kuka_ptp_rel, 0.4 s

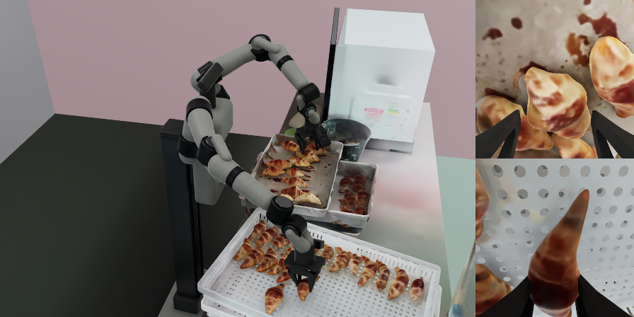R joints -80 59 -78 -46 2 -10 -67, 500 -559 253, 11 -17 -98, 97 -19 14, 33. L joints -117 29 -99 -92 97 67 -20, 412 86 293, 0 1 -100, -78 -62 -1, 62. Torso joints 707. Base. Camera 565 -1493 1318, -22 79 -56, 96 27 0

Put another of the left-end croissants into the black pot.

R: PTP_REL {A1 0.85, A2 -0.14, A3 -0.13, A4 0.00, A5 0.00, A6 0.11, A7 1.03}
R: GRIP(31.7)
L: PTP_REL {A1 0.83, A2 -0.38, A3 -0.82, A4 -0.17, A5 0.98, A6 -1.31, A7 1.76}
L: GRIP(63.5)
